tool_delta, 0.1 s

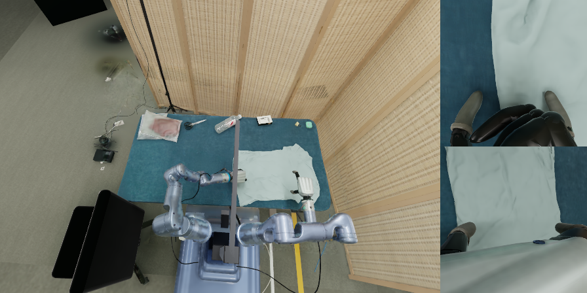R 449 1158 359, -35 82 46, 9 -45 89, 100, tips -5 72 141, -10 160 142, -27 84 109, -35 83 78, -49 87 64. L 134 1325 441, 1 100 0, 100 -1 4, 75, tips 28 76 134, 42 139 145, 49 71 98, 49 79 70, 60 81 55. Camera 1343, 1 89 45, 100 -1 0

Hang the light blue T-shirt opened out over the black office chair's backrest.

L500500502501500500497t500500500i500500500
